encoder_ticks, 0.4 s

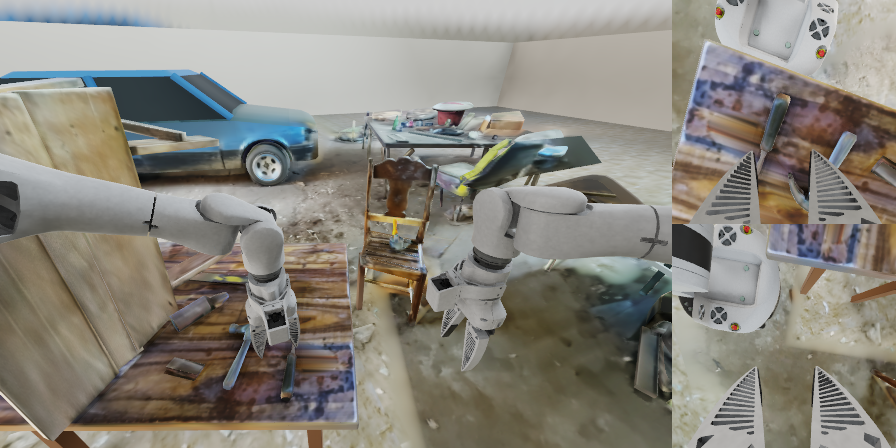R joints 37 -70 -97 -132 1 -52 78, 420 -236 146, 1 0 -100, 98 18 1, 71. L joints -50 49 122 -113 10 -4 -65, 462 160 92, 7 2 -100, -35 94 0, 71. Base. Camera 48 25 667, 87 0 -50, 0 -100 0
2466,1255,941,548,2063,1459,2937,71,1474,2606,3431,765,2157,1998,1309,71,0,0,2048

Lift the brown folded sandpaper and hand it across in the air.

2466,1255,941,548,2063,1459,2937,71,1406,2617,3478,686,2090,2198,1302,73,0,0,2048
